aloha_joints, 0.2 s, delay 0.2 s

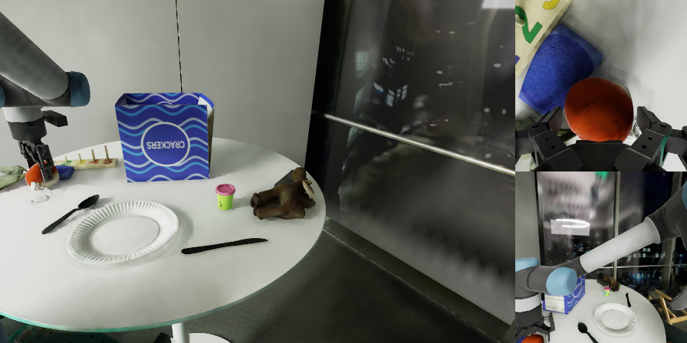R joints -145 -68 97 -119 -90 49, 413 455 41, -1 0 -100, -24 -97 0, 85. Camera -57 -370 438, 84 33 -43, 39 -92 5
[-2.528, -1.192, 1.695, -2.070, -1.568, 0.851, 1.00]

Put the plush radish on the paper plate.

[-2.530, -1.185, 1.704, -2.085, -1.568, 0.851, 1.00]
